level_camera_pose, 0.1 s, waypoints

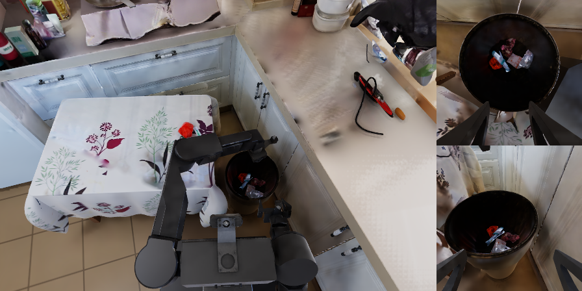R 252 1131 398, -5 34 94, 100 -1 6, 99. L 187 1054 590, 16 99 5, 38 -1 -93, 44. Camera 1054, 1 85 53, 100 -1 0
R563783349495534594600499506099 L547764398516599505538499407044

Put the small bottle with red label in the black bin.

L529753397512599503526500403046
